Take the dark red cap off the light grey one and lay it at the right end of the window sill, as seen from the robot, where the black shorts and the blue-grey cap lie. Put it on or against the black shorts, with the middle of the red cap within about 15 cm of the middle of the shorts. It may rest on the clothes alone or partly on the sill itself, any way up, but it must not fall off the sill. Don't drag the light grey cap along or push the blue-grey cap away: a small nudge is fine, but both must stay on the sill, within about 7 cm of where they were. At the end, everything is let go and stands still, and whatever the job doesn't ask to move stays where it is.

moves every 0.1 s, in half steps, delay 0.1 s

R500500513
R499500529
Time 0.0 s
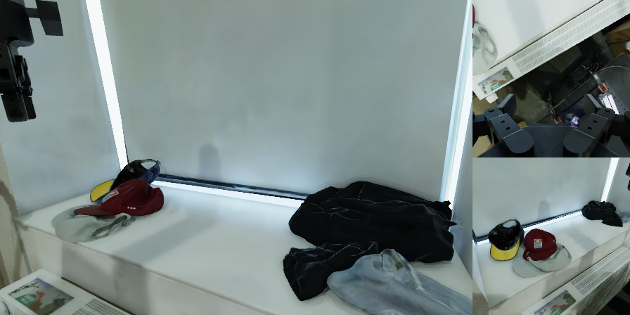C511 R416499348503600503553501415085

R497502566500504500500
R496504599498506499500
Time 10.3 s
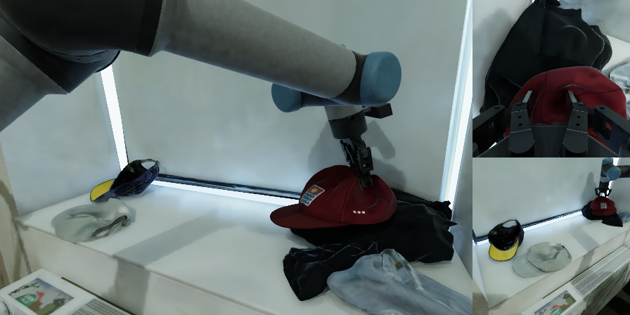C511 R575544392530595500489503401041

R510554498
R504548500
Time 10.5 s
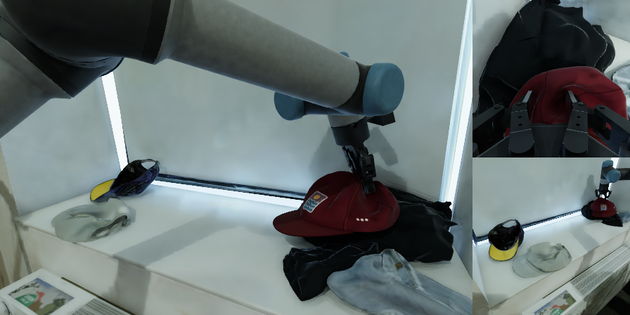C511 R576548391531595500489503401041

R502534501
R500522500
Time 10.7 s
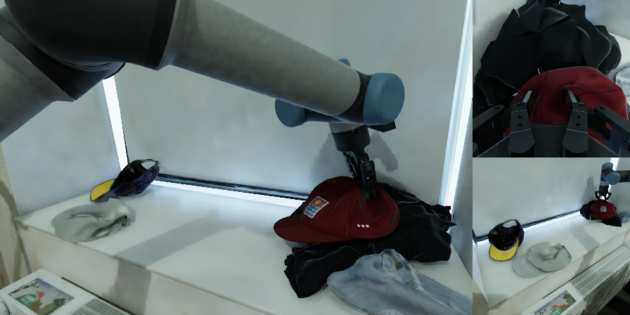C511 R577551391531595500489503401041

R500512500
R500506500
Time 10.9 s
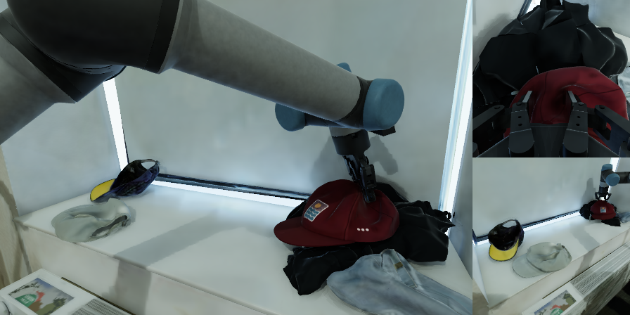C511 R577553391531595500489503401041

hold
hold
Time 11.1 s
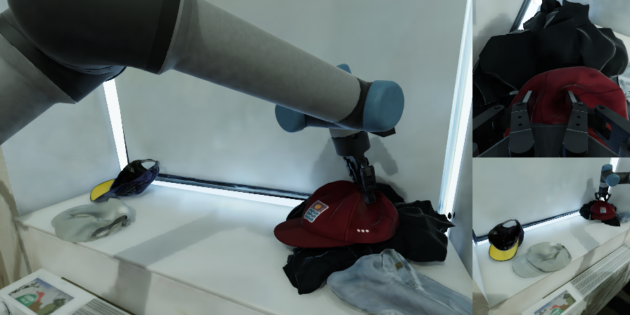C511 R577553391531595500489503401041

hold
R499498502500500500525
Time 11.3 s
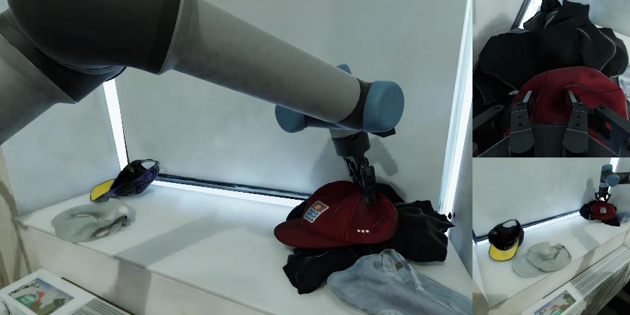C511 R577553391531595500489503401041

R499498502500500500525
R499498502500500500525
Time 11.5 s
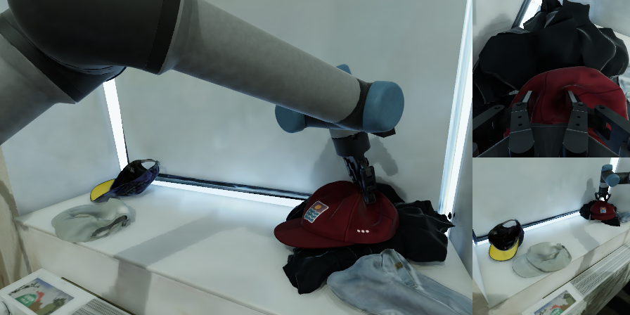C511 R577553391531595500489503401041

R499498502500500500525
R496488503500500500519
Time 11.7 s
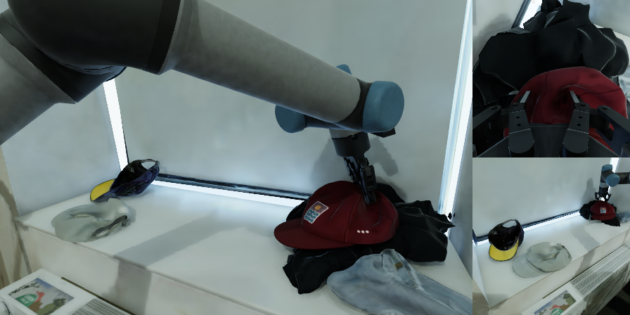C511 R577553391531595500489503401053

R493478501
R484448501
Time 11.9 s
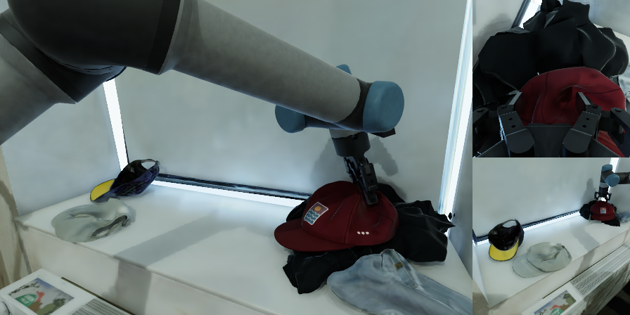C511 R577553391531595500489503401065

R477418502
R470386502
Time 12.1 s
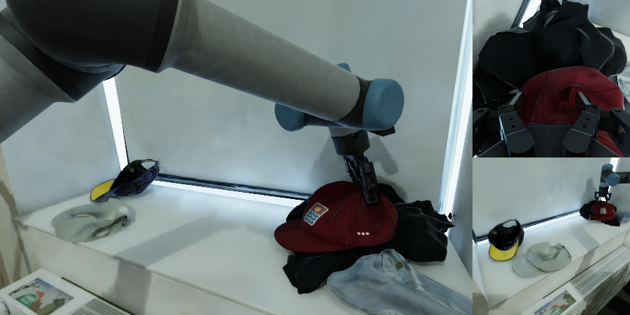C511 R576551391530595500489503401065

R462364503
R460352504501500498507
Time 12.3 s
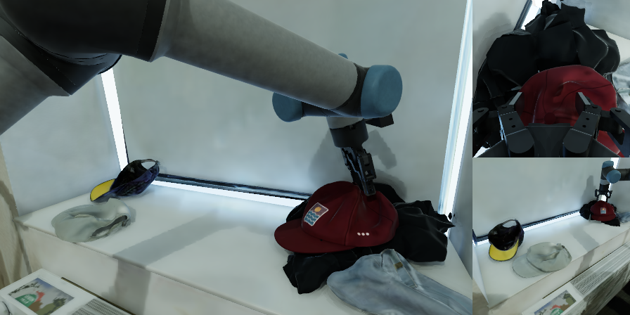C511 R575546391530595500489503401065

R460346504501500498507
R466364505501498498510
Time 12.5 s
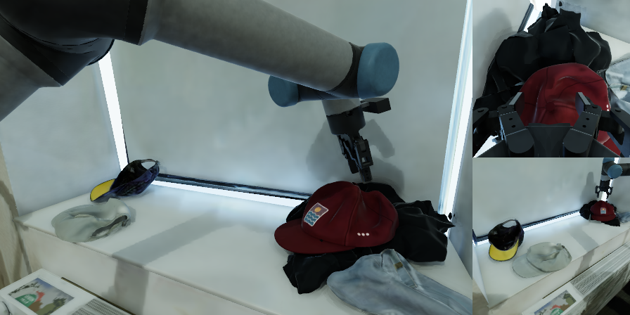C511 R572538391530595500489503401065

R473386504501498498510
R480418503
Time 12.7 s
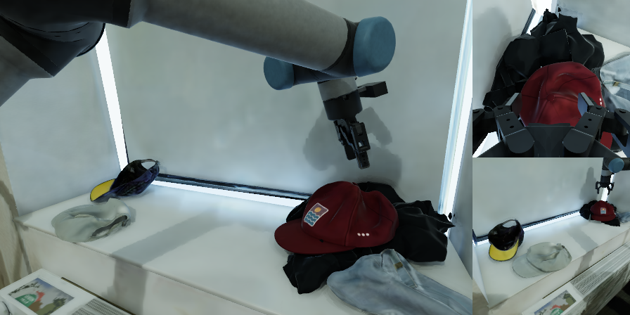C511 R570529391530595500489503401072

R487444504
R493462505
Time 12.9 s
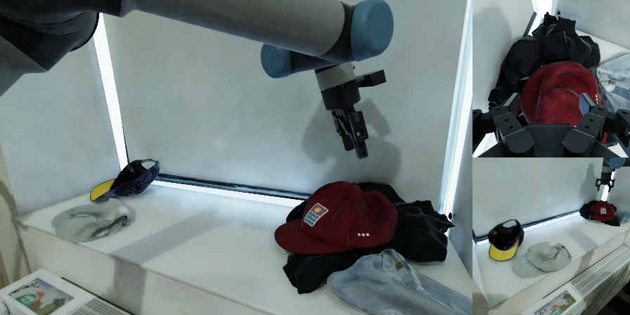C511 R569526391530595500489503401075

R495474504
R497478505
